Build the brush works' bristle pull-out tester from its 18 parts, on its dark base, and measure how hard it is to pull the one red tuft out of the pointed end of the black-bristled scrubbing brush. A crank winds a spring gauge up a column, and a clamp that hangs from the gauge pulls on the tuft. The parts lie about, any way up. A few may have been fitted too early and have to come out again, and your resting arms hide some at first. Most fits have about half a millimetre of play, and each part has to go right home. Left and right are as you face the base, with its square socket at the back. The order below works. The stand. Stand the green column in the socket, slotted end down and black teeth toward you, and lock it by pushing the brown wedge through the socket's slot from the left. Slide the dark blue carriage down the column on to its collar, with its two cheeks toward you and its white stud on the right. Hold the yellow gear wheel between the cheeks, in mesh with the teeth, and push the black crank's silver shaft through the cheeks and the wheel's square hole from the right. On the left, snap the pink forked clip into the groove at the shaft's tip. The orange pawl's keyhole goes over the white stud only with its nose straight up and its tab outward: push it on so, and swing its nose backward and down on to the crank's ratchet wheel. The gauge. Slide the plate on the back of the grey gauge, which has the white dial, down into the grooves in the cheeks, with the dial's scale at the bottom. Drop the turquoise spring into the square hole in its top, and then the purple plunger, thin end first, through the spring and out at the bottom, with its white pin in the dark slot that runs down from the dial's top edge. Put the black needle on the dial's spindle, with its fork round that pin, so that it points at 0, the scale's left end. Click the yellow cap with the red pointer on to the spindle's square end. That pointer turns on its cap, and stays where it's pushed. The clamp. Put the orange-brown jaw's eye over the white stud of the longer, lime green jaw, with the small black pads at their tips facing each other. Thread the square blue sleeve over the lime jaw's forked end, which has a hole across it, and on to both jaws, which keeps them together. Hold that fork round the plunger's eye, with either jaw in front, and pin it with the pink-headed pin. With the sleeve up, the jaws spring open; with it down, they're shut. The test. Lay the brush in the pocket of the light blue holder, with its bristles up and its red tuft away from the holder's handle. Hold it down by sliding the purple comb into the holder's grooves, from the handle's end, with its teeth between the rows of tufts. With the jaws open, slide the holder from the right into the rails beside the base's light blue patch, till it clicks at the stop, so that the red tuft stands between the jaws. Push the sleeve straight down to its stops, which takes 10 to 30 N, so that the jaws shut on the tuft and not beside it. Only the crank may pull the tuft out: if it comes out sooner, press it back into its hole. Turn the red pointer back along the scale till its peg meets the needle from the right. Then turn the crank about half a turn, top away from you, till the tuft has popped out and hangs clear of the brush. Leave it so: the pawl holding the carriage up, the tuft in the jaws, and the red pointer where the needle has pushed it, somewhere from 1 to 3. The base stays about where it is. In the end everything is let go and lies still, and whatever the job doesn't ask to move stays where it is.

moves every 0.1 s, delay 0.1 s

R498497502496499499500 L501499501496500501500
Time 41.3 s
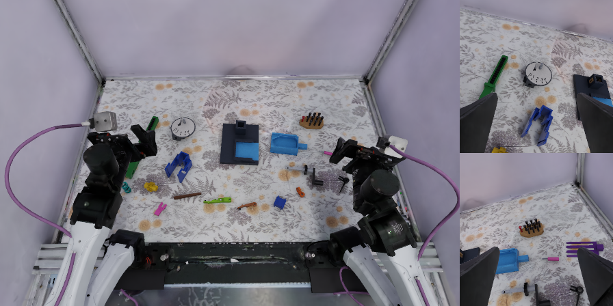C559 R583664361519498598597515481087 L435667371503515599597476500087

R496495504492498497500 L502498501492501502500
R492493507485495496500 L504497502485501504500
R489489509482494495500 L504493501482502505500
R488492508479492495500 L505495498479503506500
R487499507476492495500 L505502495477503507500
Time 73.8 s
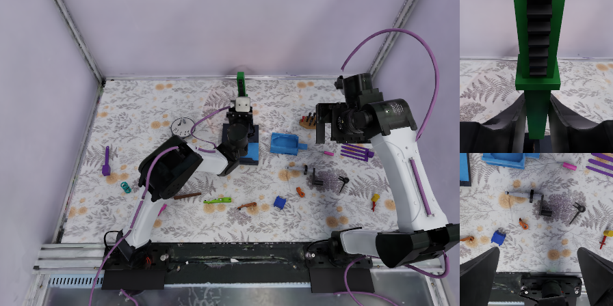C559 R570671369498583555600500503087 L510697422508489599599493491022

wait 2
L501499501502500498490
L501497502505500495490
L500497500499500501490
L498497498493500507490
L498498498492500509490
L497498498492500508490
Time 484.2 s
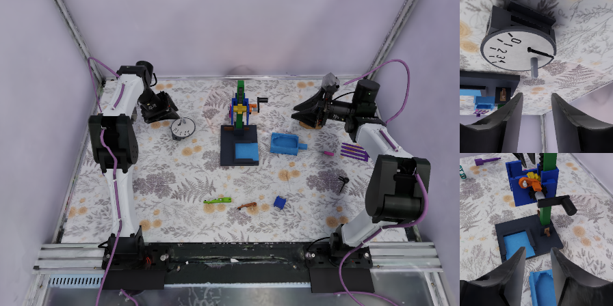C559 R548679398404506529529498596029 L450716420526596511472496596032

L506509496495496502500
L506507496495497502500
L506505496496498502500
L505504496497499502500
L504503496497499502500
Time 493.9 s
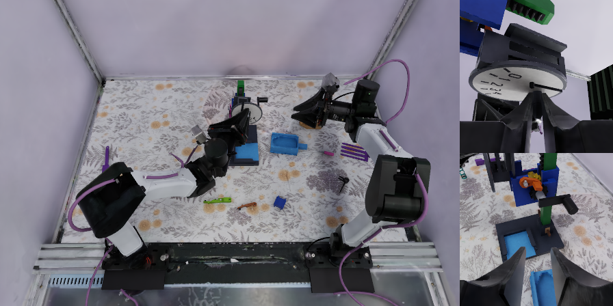C559 R548679398404507529529498596029 L511673391525496597460409507010

L497480497507500490491
L498482498506500491491
L498485499506500492491
L498485499506500492491
L499488499505500493491
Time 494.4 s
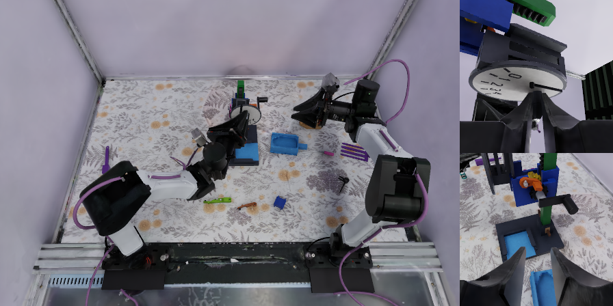C559 R548679398404507529529498596029 L510674391524493597457410505010

L499491499504500494491
L499491499504500495491
L499491499503500496491
L500491500503500496491
L500491500503500497491
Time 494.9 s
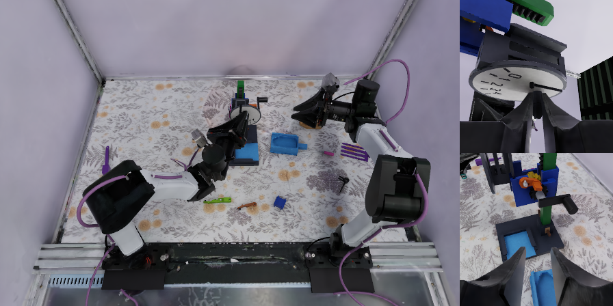C559 R548679398404507529529498596029 L510674391524491597454411503010

L500491500503500497491
L500491500502500497491
L500491500502500497491
L500491500502500497491
L500492500502500497491
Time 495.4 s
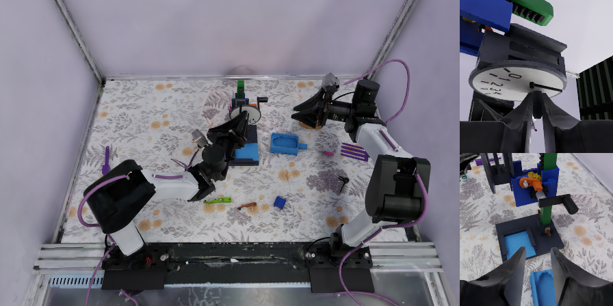C559 R548679398404507529529498596029 L510673391524490597454411502010

L500492500502500497491
L500492500502500498491
L500492500
L500493500
L500494500
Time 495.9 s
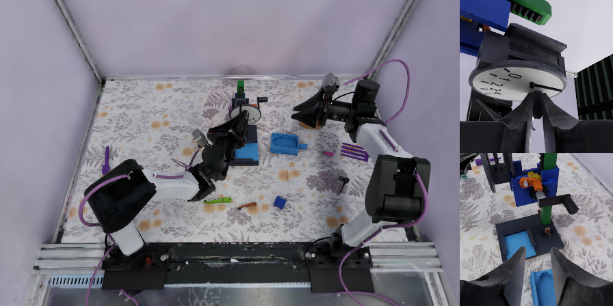C559 R548679398404507529529498596029 L510673391524489596453412502010

L500495500
L500495500
L500495500
L500496500
L500496500
L500497500
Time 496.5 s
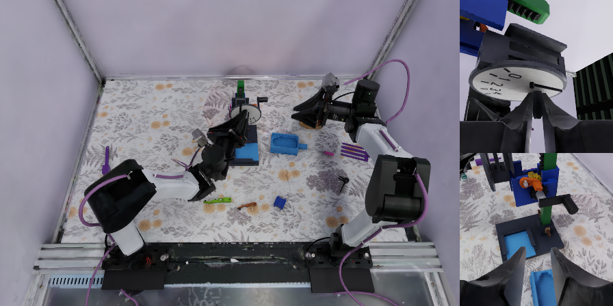C559 R548679398404507529529498596029 L510672391524488596452412501010

L500497500
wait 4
L500502499
L501505498
L501505498
L501505498
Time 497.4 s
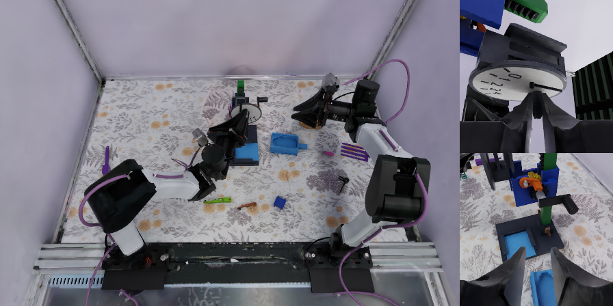C559 R548679398404507529529498596029 L510672391524488596452413501010

L501506499
L500507500
L500507500
L501508500
L501508500
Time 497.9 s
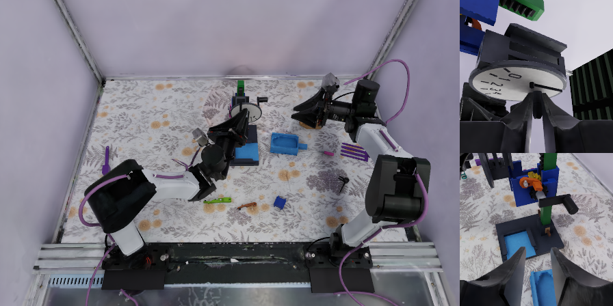C559 R548679398404507529529498596029 L510671390523486596450413500010

L501508500
L500507500
L499505500
L499504500
L500503500
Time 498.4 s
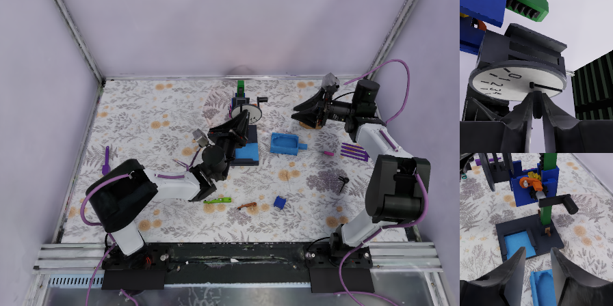C559 R548679398404507529529498596029 L510672390524487596451413500010

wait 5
L500501500
L500502500
L500503500
L500503500
L500502500
L499501500
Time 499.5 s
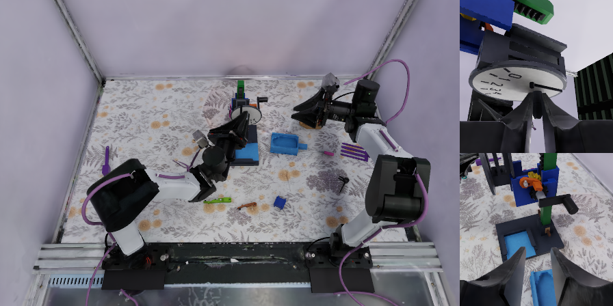C559 R548679398404507529529498596029 L510674390524489596453412501010

L499500499
L499500499
L499500500
L500501500
L500503500
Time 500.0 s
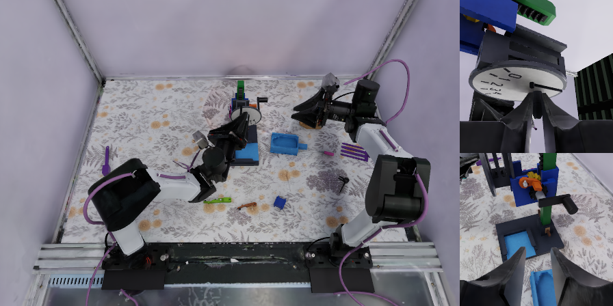C559 R548679398404507529529498596029 L510675390524488596452412501010

L500504500
L500505499
L500506500
L500506500
L500506500
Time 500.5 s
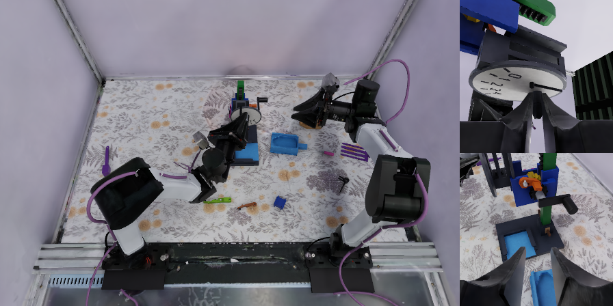C559 R548679398404507529529498596029 L510675390524487596451413500010

L500506500
L500506500
L501506500
L501506500
L501506500
L500505500
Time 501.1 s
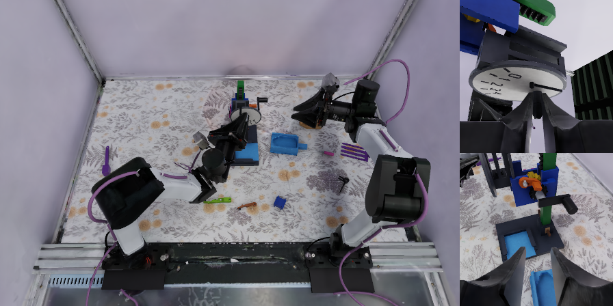C559 R548679398404507529529498596029 L510675390523486596450413500010

L501505500
L501505500
L501504500
hold
L500496500
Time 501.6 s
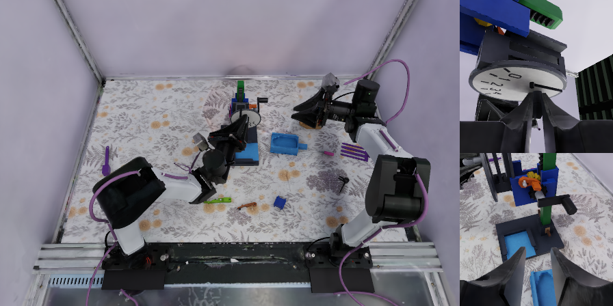C559 R548679398404507529529498596029 L510678390524489596452412501010

L500495500
L500495500
L500495500
L500495500
L500495500
L500495500
L500495500
L500495500
L500495500
L500495500
L500495500
L500495500
L500496500
L500495500
L500496500
L500496500
L500498500500500499514
L499501500500500500500
L499504499
L499508499500500500495
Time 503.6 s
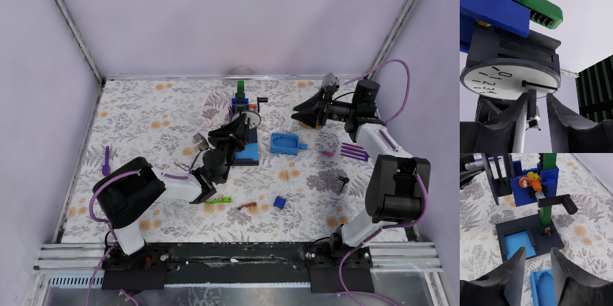C559 R548679398404507529529498596029 L510677390524489596453412501022

L499510499500500500495
L499512499500500500495
L499515499500500500495
L499517499500500500495
L499519499499500500495
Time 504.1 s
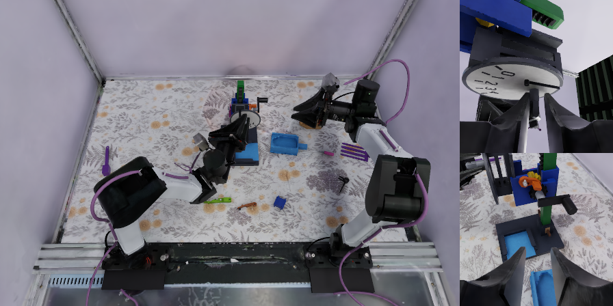C559 R548679398404507529529498596029 L510678391523488596452412501015

L498521499
L498523499
L498525499
L498527499
L497528499498500502500
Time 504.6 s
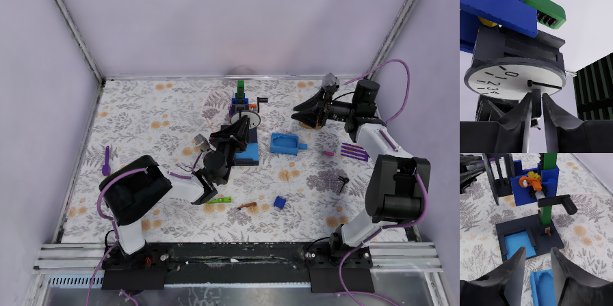C559 R548679398404507529529498596029 L511679391523487596451413500012

L497528499498500502500
L497528499498500502500
L497527499498500503500
L496524498498500502500
L496521498498500502500
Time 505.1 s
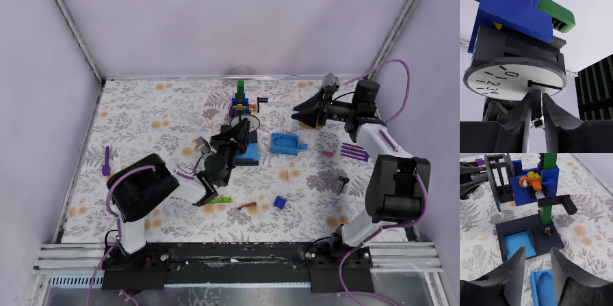C559 R548679398404507529529498596029 L511683391524487596451413500012

L496519498498500502500
L496518499498500503500
L496518499498500503500
L496518499498500503500
L497517500498499503500
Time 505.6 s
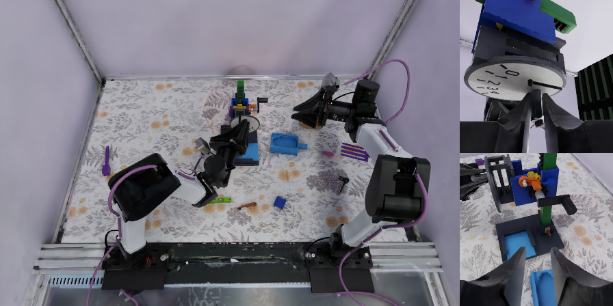C559 R548679398404507529529498596029 L511684390524487596451413500012

L498512500
L499505500
hold
L500502500
L500503501
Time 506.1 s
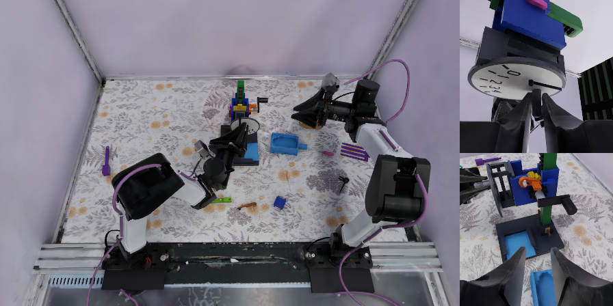C559 R548679398404507529529498596029 L510687390524488596452412501012

L500503501
L500503501
L501503500
L501502500
L500503501
L500503501
L500502501
L501502500
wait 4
L500500500500500500521
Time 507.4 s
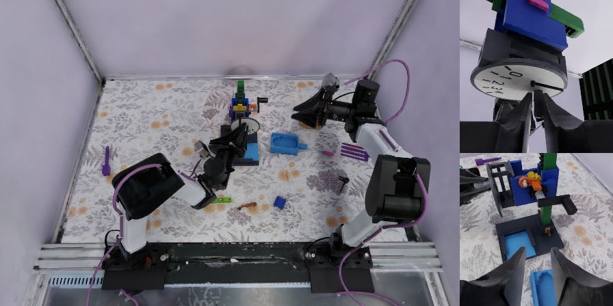C559 R548679398404507529529498596029 L510688390524488596453412501012

L500500500500500500521
L500500500500500500515
hold
L499499495
L498500491
L495501481
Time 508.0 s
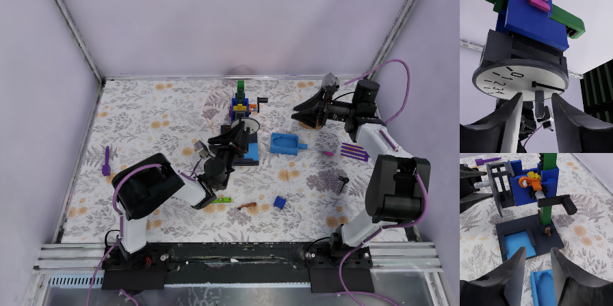C559 R548679398404507529529498596029 L510689390523489597453412501033

L493500473
L490498469499499502512
L488495469497498506512
L485492480495495510509
L483498491493494514500
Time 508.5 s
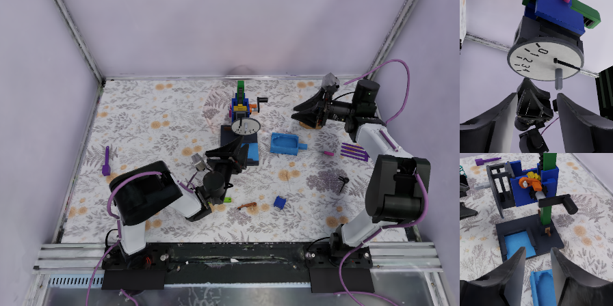C559 R548679398404507529529498596029 L509694380525496597461408506044

L481512501490492520500
L479525504487492525500
L476530506486492527500
L472527507486492526500
L468523509486491525500
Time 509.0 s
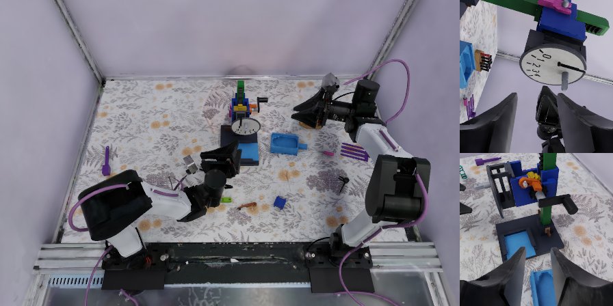C559 R548679398404507529529498596029 L503699377518513597482403516044

L465519511486491524500
L462516509486491523500
L459515507485491523500
L456516504484491523500
L455514502484491523500
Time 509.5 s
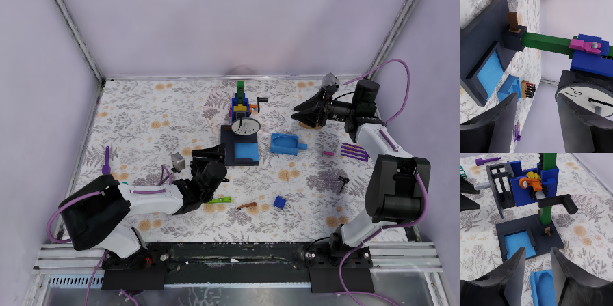C559 R548679398404507529529498596029 L490707379503534594508406534044

L453513499483491522500
L451512496483491521500
L449510493482491521500
L448509491481491520500
L447507488480491519500
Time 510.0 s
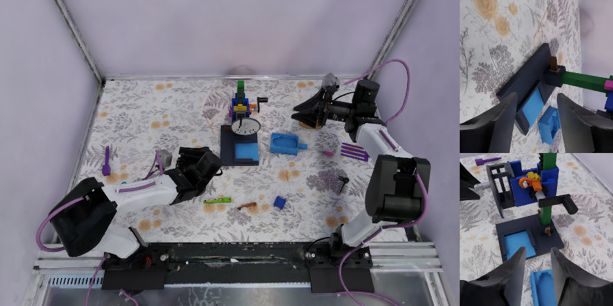C559 R548679398404507529529498596029 L474713379482551584527420554044

L447505486480491518500
L446503482480491518500
L447501480479491517500
L447499478479490516500
L447498477478489516500
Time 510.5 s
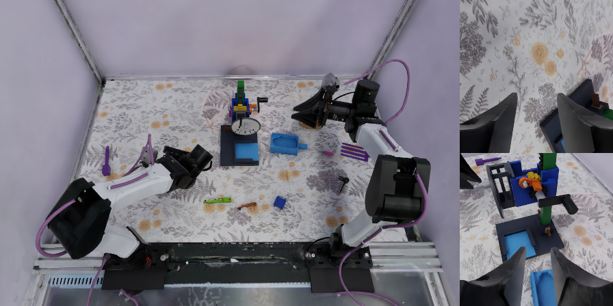C559 R548679398404507529529498596029 L456716374460563567534443575044

L447497475477489515500
L448497473476489515500
L448499471475489515500
L449499469474488514500
L450499469475488512500
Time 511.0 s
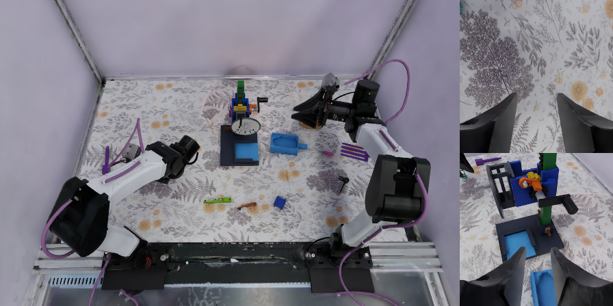C559 R548679398404507529529498596029 L439716367443570543529468590044

L454498470477488511500
L463497474481491508500
L470499479484493506500
L474499484488494505500
L477500487490494504500
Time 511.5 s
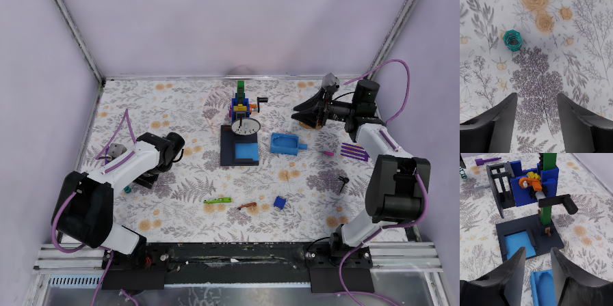C559 R548679398404507529529498596029 L425717359432571519519492598044

L480501489491495503500
L483500490493496503500
L485501491494497502500
L487502492495497502500
L487504492496497502500
